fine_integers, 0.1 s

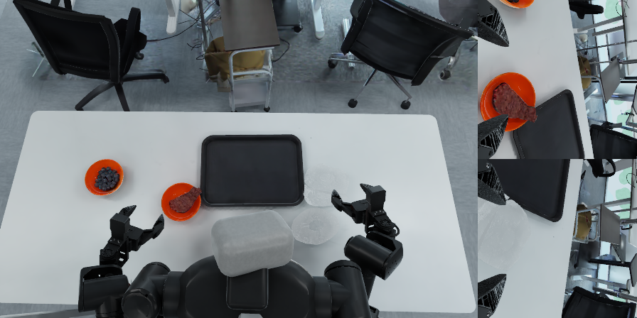R 372 -345 183, 77 19 -61, 25 -97 1, 92. L 267 335 196, 78 -23 -58, -28 -96 -1, 92. Camera 9 6 1350, 36 2 -93, 3 -100 -1
37179,-34480,18303,-27048,-3451,-13354,9240,26718,33547,19554,26605,-3872,13693,9240

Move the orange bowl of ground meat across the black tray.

37179,-34480,18303,-27048,-3451,-13354,9240,27177,33712,18902,26578,-4047,13147,9240
